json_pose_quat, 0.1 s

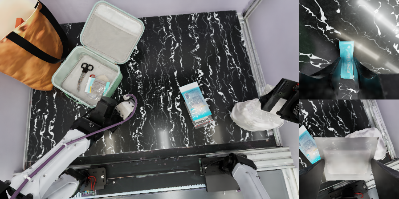R 215 -403 272, 61 -26 -75, -40 -92 0, 85. L 232 144 27, 25 -34 -91, -82 -57 -1, 22. Camera 146 3 768, 22 -2 -97, -9 -100 0
{"right": {"position": [0.215, -0.403, 0.272], "rotation": [0.071, 0.916, -0.189, 0.348], "gripper": 0.085}, "left": {"position": [0.232, 0.144, 0.027], "rotation": [0.098, 0.866, -0.451, 0.194], "gripper": 0.022}}

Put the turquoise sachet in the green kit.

{"right": {"rotation": [0.072, 0.916, -0.189, 0.347], "gripper": 0.079}, "left": {"position": [0.232, 0.144, 0.061], "rotation": [0.100, 0.865, -0.450, 0.196], "gripper": 0.000}}
